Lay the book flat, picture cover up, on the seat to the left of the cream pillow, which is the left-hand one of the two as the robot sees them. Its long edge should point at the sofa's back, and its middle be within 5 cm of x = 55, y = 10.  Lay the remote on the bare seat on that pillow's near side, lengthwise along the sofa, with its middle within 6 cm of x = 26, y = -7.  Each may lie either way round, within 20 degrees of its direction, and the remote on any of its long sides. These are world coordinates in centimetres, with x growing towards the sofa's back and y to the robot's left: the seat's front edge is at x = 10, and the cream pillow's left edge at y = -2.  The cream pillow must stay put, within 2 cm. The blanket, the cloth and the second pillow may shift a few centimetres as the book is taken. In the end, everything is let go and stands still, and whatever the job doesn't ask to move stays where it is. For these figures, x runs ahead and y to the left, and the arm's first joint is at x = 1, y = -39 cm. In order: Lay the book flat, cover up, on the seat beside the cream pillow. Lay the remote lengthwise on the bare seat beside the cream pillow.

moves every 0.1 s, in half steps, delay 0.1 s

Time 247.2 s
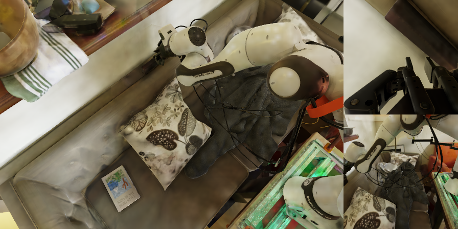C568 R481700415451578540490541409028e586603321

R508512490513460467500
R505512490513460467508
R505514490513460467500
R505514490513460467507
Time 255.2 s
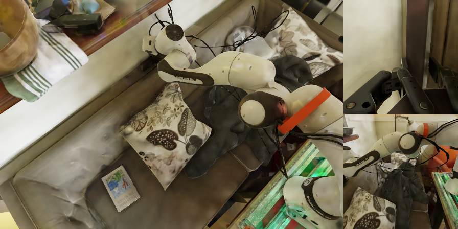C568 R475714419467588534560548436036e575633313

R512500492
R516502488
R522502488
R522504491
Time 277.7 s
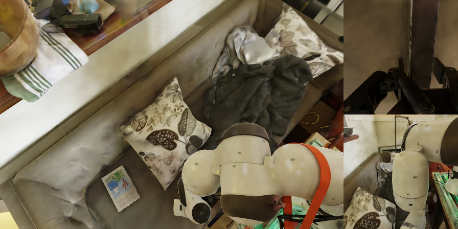C568 R523781241494600505569508428055e543615264

R499506501
R500506500
R500506500
hold
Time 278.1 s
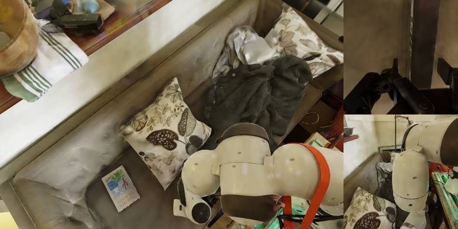C568 R523782241494600505569508428059e543615264

hold
hold
hold
hold
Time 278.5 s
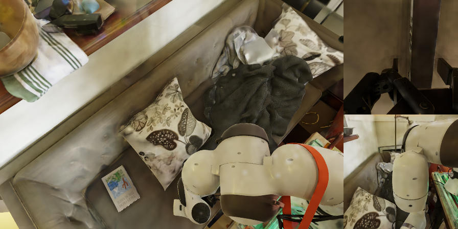C568 R523782241494600505569508428059e543615264

R501474501
R501450501
R500410503
R503372506
R507344507
R511328509
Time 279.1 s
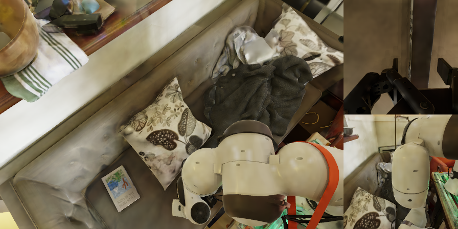C568 R521774240494600503569507428059e544608264

R518322511507500499500
R523320514507500499500
R527364516507498499500
R530408516507498499500
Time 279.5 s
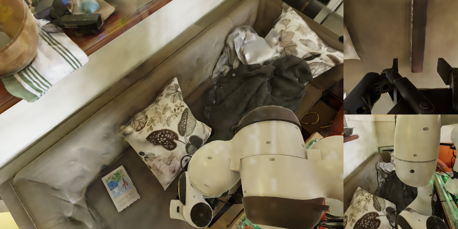C568 R519753239493600503568506427059e547590263

R530448513507498499500
R529474509506500497500
R522484507506500497500
R517484507506500497500
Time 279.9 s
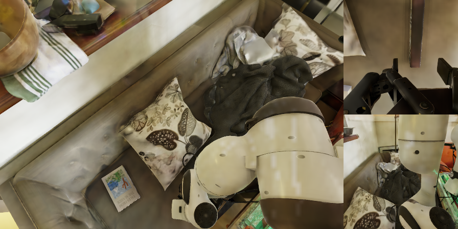C568 R521746240494600503569507428059e551581263

R511484506
R504484504
R501490504
R500496503
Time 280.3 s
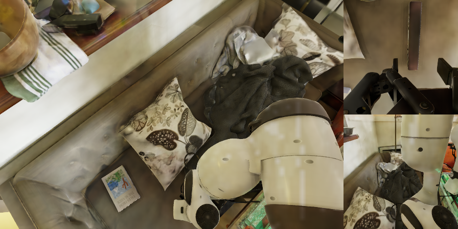C568 R523745240494600505569507428059e551579261

R501500504
R500504503
R500506503
R499506501
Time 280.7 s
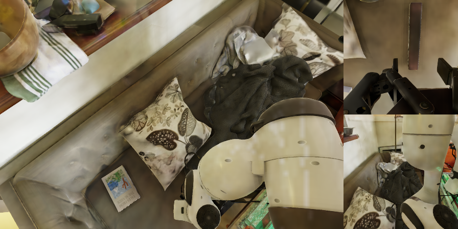C568 R523744241494600506569508428059e552578261

R497504500
R499504499
R499504499
R499504499
R499504499
R499504499
R499504499
R499504499
R499504499
R499504499
R497504497
R497504497
R497502497
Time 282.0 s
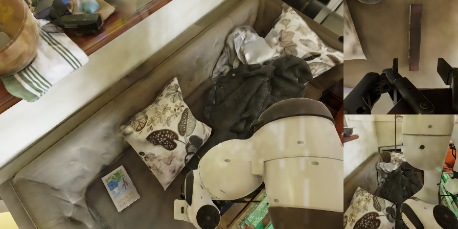C568 R523744241495600506569508428059e552578261

hold
hold
hold
hold
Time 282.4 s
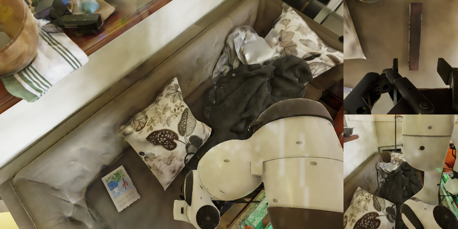C568 R523744241494600506569508428059e552579261

done
